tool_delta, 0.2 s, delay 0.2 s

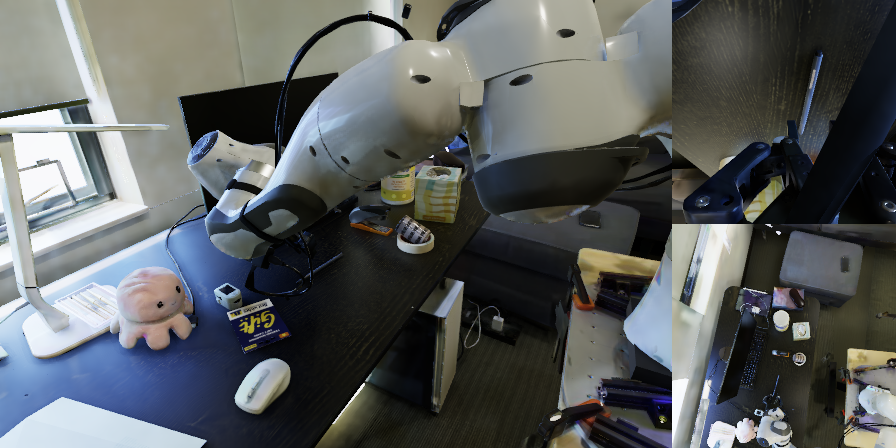R -93 438 743, 36 83 43, -77 -1 64, 32. Camera 521, -3 45 89, 100 6 0

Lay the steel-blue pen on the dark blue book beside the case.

R499500500503499502501
